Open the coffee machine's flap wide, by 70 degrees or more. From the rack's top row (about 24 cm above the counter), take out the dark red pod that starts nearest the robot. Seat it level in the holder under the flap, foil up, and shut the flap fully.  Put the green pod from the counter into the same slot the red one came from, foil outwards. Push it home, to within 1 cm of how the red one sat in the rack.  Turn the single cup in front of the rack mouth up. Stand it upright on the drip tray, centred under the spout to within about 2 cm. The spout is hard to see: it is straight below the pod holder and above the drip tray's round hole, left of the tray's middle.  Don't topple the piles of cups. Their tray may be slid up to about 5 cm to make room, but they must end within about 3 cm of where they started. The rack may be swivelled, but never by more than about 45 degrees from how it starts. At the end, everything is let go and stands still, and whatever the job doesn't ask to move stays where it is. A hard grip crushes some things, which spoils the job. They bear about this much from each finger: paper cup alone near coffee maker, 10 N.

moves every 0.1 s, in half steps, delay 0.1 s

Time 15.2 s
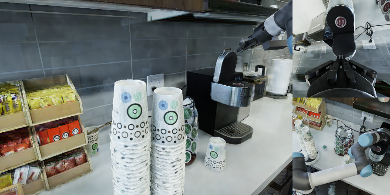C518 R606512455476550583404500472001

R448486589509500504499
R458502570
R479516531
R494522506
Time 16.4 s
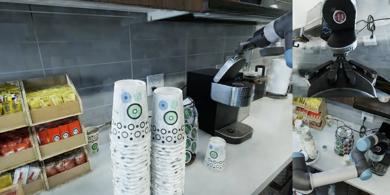C518 R607516453475542587404500472001

R538576440
R535582446
R526578459
R520572467
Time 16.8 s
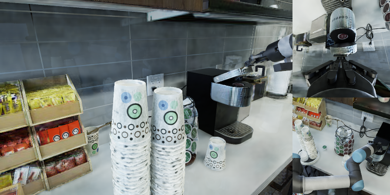C518 R614529442475542587404500472001

R514556480
R511548487
R505534492
R503530493
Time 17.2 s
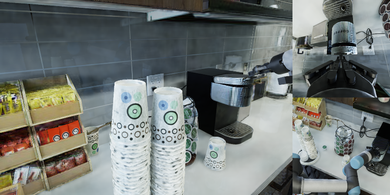C518 R616539438475542587404500472001

R503518498
R502510499
R503504501
R503504501
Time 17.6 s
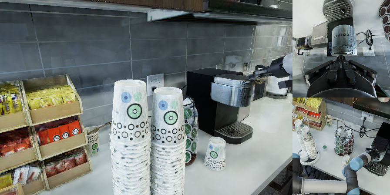C518 R616542438475542587404500472001

R501504502
R500504500
hold
hold
R500504500
R500504500
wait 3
R512490481500500500540
R524476462500500500540
R504476425494490494540
R475484403488482488540
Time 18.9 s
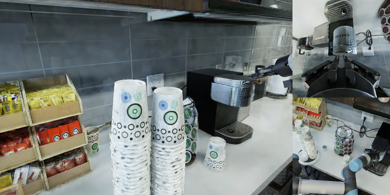C518 R619540433474542587404500472020

R425510394481470481532
R400530404478466478521
R380544409477462477509
R383544409477462477500
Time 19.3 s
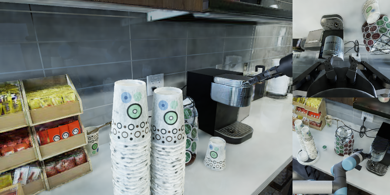C518 R606543416465556575411505455058

R381544410478462476500
R381544410478462476500
R379546414479464477500
R380546416479464477500
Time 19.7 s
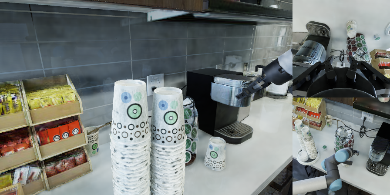C518 R587551402459570559423509436058

R377550422480466479500
R375554428480468479500
R374560438483472482500
R374562445483472482500
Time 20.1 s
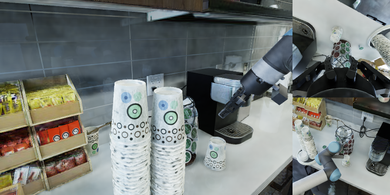C518 R562562385459583538442508419058

R373566452485474486500
R372568458486476485500
R371572460487480487500
R371572463487480487500
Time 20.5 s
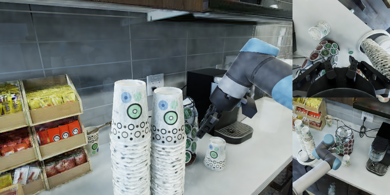C518 R539575376463590522457504410058

R376578472489482490500
R380584479490484492500
R402586496495492496500
R419582509496496498500
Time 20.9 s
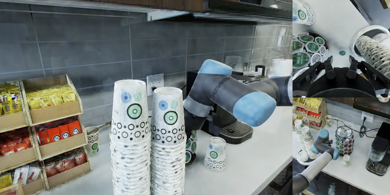C518 R518591371467594512468500405058

R448562515
R461548512
R481520507
R490508503
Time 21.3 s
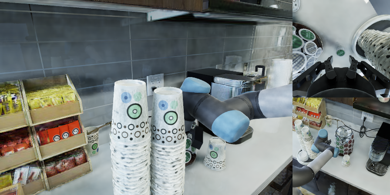C518 R508602372468594510469499405058

R498496501
R498496504
R498496504
R499496503
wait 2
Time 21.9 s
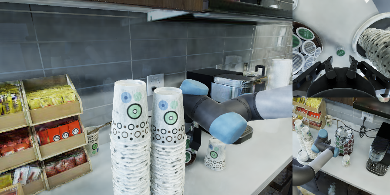C518 R508603373468594510469499405058

R493522504
R485546507
R482562509
R484560505
R488550503
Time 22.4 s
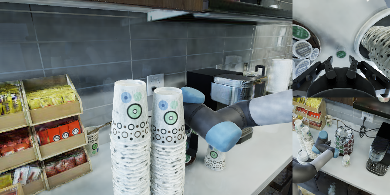C518 R505610374467594511468500405058

R489544502
R494526501
R497516499
R501504497
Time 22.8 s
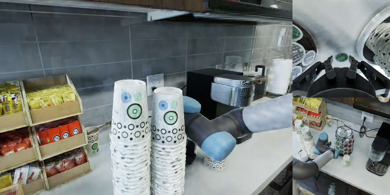C518 R504616375467594511468500405058

R501504497
hold
hold
hold
R500502500500500500472
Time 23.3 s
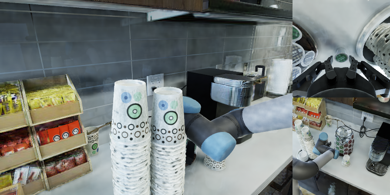C518 R504616375467594510468500405058

R500502500500500500472
R500502500500500500474
R500500500500500500485
R500500500500500500485
